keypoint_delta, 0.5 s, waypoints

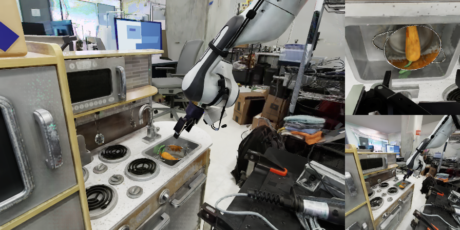R 50 375 744, -35 92 20, -59 -5 -81, 88. Camera 474, 1 36 93, 100 -3 0

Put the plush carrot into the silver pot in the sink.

done
